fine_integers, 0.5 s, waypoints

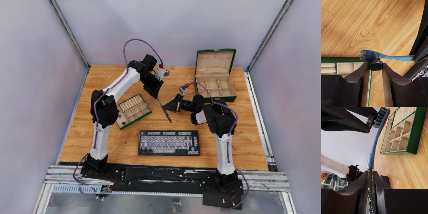R 362 17 98, 14 99 4, 32 -1 -95, 9. L 415 76 125, 15 -43 -89, -67 -70 23, 19. Camera -146 -47 954, 50 9 -86, 13 -99 -3
36205,1693,9843,-15355,-1430,-3712,854,41451,7607,12452,25744,-9593,4198,1899

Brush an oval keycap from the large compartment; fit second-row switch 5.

36131,1661,9747,-15345,-1479,-3676,0,40975,7236,12725,25624,-9131,3991,0
